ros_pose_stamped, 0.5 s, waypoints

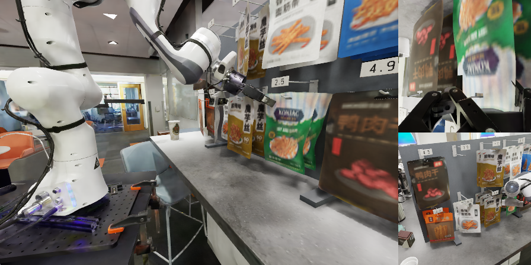R 625 -36 279, 73 -45 -51, 53 85 0, 60. Camera 316 -531 291, 13 97 -19, 99 -14 -3
pose: {position: {x: 0.6253, y: -0.0357, z: 0.2794}, orientation: {x: 0.237, y: 0.836, z: -0.136, w: 0.476}}
gripper: {position: 0.0599}

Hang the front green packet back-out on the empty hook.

pose: {position: {x: 0.6265, y: -0.0362, z: 0.2697}, orientation: {x: 0.241, y: 0.832, z: -0.140, w: 0.480}}
